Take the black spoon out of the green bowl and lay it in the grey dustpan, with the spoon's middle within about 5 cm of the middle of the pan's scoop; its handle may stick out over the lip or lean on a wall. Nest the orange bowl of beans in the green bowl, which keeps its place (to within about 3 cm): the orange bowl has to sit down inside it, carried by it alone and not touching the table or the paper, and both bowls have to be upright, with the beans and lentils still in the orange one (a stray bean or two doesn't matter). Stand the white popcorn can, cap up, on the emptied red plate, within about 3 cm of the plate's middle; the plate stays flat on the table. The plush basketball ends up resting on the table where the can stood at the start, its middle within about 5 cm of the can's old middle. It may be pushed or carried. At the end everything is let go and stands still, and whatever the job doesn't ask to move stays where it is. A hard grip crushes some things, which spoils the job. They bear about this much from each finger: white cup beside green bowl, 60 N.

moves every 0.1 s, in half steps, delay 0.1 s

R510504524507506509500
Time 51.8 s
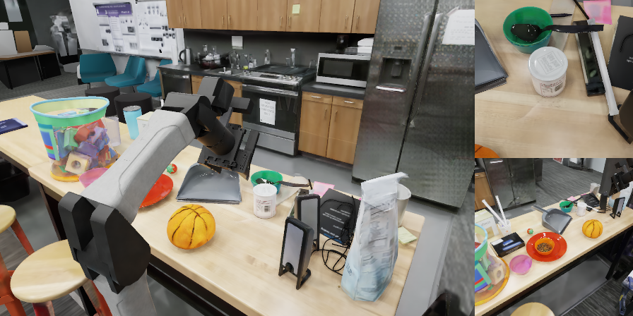C525 R497590416534568565588501452074

R520510548511514518500
R535524593519524534500
R547546626522530550500
R554566645524534563500
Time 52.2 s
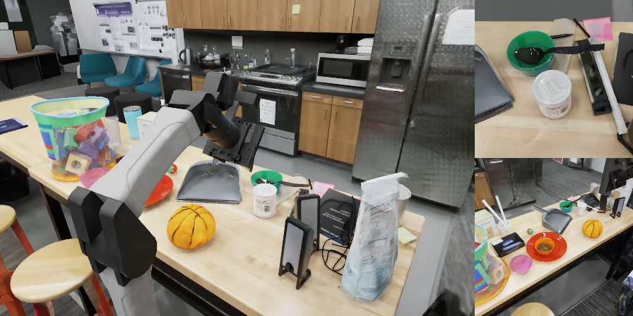C525 R501588425535563570584512447074

R554568647527536568500
R554564645531538568500
R556560644533538569500
R569574628534540571500
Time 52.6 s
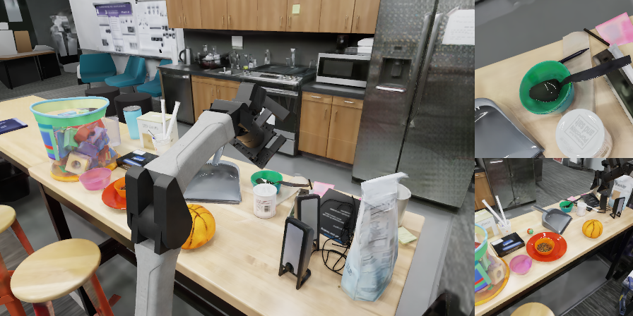C525 R512596450531560574566543438074

R584590614534540571500
R592608587532540571500
R597616572531540568500
R573612547522532561500
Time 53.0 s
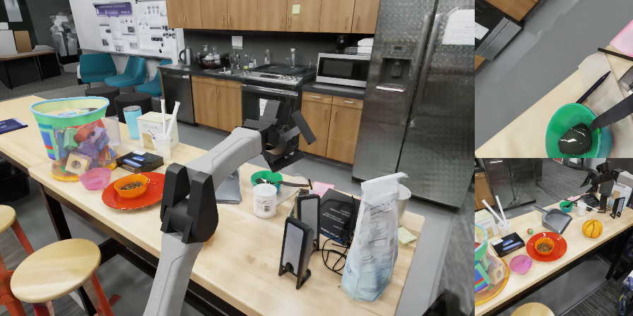C525 R527603468532549581538572442074

R553620532513524555500
R523606518501512543500
R507590509495506532500
R499576504492502523500
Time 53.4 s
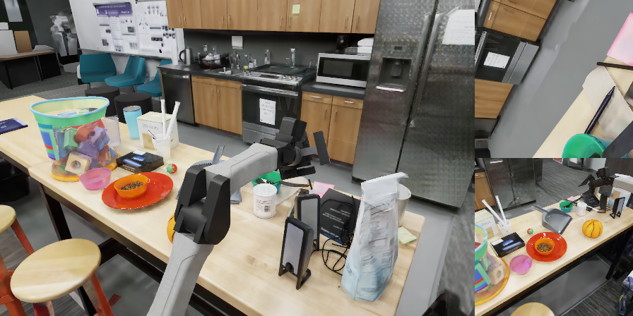C525 R536609473533544583517584449074

R500570502491500517500
R500570500489500514500
R502572500490500512500
R502566500490500512500
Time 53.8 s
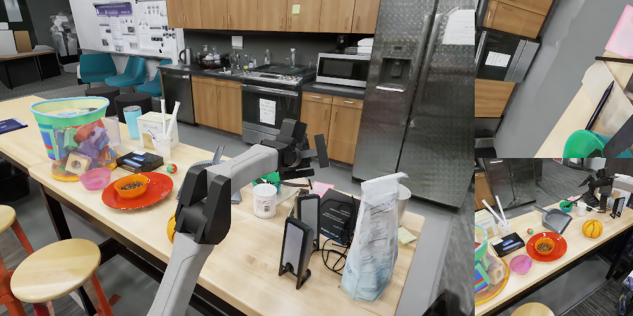C525 R536611474532545583513585449074

R504552501492500509500
R502524498
hold
R500490498
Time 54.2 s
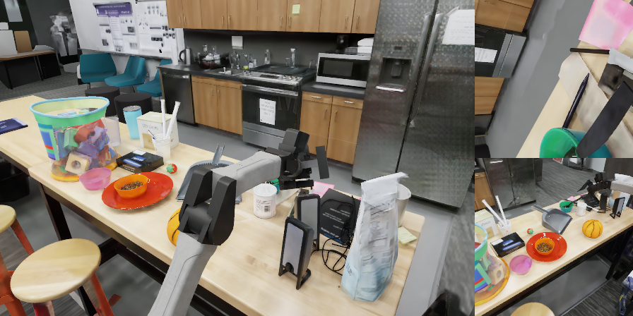C525 R536620474529550581509583445074

R500490498
R500490498
R500490498
R500490500
R500490500
R498490500
R498490500
R500492500
R498492500
R498492500
R500492500
R500492500
R500492500
R500492500
R507504505500510500500
R516516511500518500500
R530534515500530502500
R542556513497538504500
R540574513495540507500
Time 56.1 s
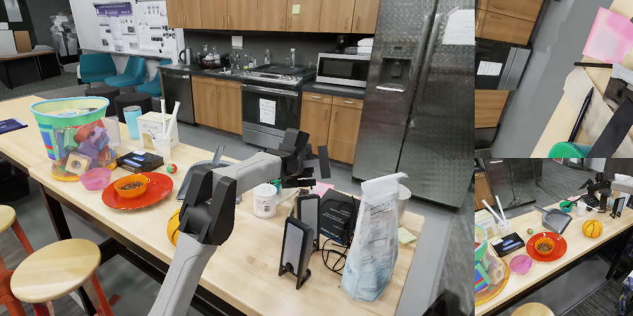C525 R540619474537547580506585447074

R536582516492538509500
R522578516492526509500
R512576512490518508500
R505566509491510507500
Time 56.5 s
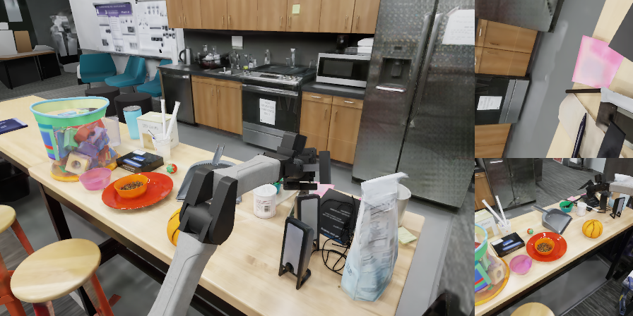C525 R545621475548547574497585448074

R500558510493506507500
R496558510493504507500
R496558511493502507500
R506546525495502503500
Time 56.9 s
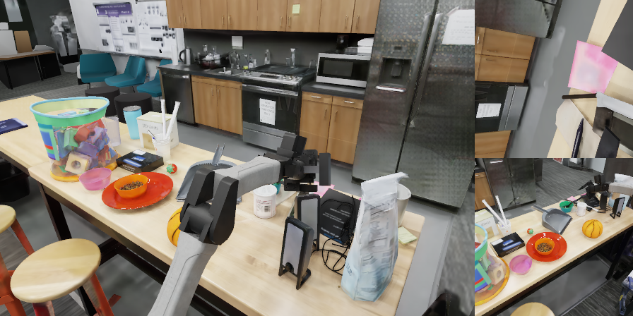C525 R546623476550548572495585448074

R516522535500500498500
R525504543505500495500
R529480542509500493500
R528472539509500493500
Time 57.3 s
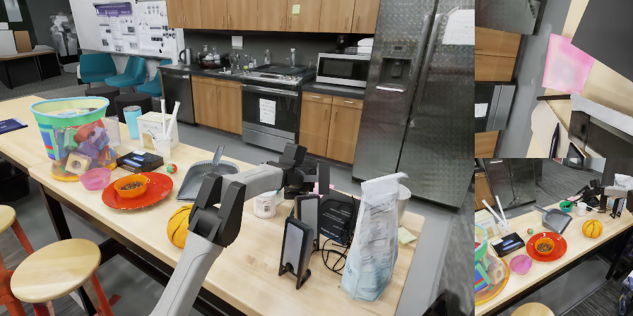C525 R548634480549552570492583445074

R526478539507500493500
R514500523502500498500
R503516509498500502500
R499506504498500502460
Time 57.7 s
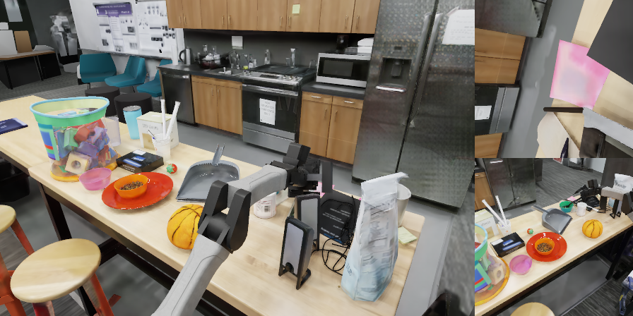C525 R551636485549551570492583445074

R499492504502500498460
R501484504505500497460
R501482504505500497464
R498488502502500498485
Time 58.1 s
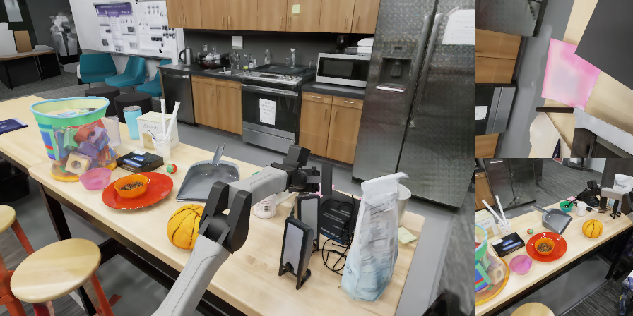C525 R551638485549552570492583445008

R498488502
R498488502
R498488502
R500470500504500499499
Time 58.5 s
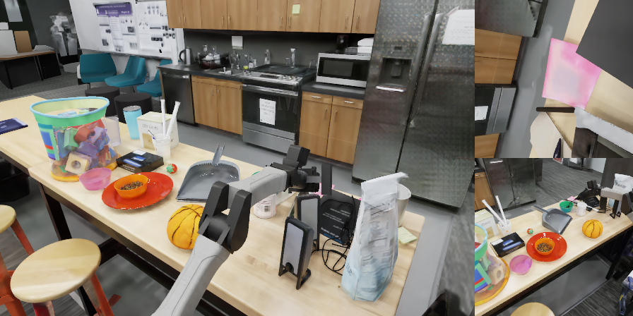C525 R551638485549552570492583445001

R500452498507500497499
R501428496509500493499
R501402494514500490499
R501386492516500489499
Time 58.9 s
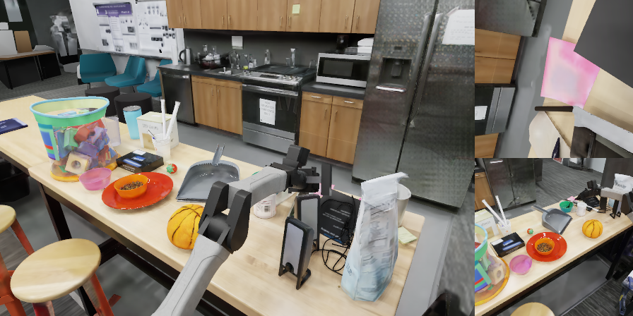C525 R551638485549552570491583444001

R502372490519500487499
R502376490518500489499
R501390492516500489499
R503406492514500490499
